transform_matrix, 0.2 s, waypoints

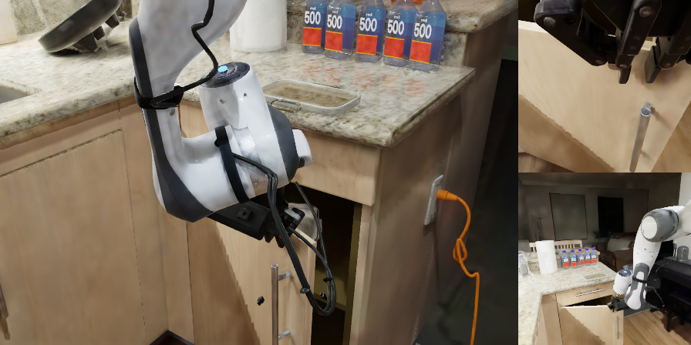R 658 30 -176, 39 -2 -92, -11 -99 -2, 22. Camera -39 -345 328, 78 46 -43, 51 -86 0
matrix: 0.916 -0.110 0.386 0.658 -0.109 -0.994 -0.024 0.030 0.387 -0.021 -0.922 -0.176; gripper: 0.022

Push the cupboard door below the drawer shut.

matrix: 0.828 -0.089 0.554 0.749 -0.076 -0.996 -0.046 0.011 0.556 -0.004 -0.831 -0.191
